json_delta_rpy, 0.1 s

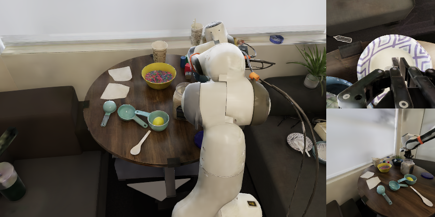R 599 -211 78, -11 -38 -92, -98 21 3, 10. Camera -306 171 897, 70 -4 -71, -6 -100 0

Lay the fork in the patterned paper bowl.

{"arm": {"position": {"x": 0.0, "y": -0.2, "z": -6.2}, "grip": 0.00}}
